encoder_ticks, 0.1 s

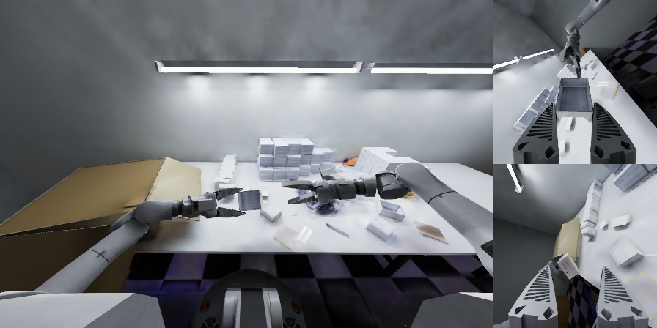R joints -53 -57 -7 -84 99 -79 25, 345 -153 236, 24 91 -35, 18 -39 -90, 119. L joints 77 44 7 -102 0 -32 -46, 334 46 201, 38 -89 -24, -70 -10 -71, 91. Base. Camera -118 25 654, 86 0 -50, 0 -100 0
1440,1399,1966,1097,3179,1146,2334,119,2925,2545,2130,891,2052,1684,1525,91,0,0,2048

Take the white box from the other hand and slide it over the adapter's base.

1513,1352,1821,1156,3247,1148,2394,119,2872,2529,2149,977,2068,1556,1526,86,0,0,2048
